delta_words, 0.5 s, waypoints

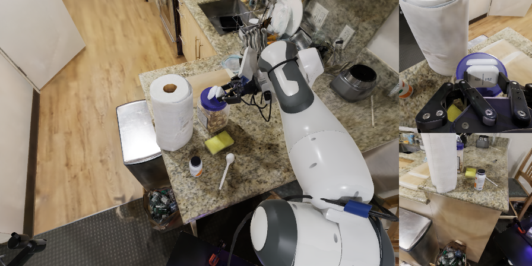R 85 600 556, -74 63 23, 29 0 96, 58. Camera 804, 0 85 53, 100 0 0

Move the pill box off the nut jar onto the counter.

R right 34 up 36 near 27 tipnear 5 ccw 4 tipright 16 close 40
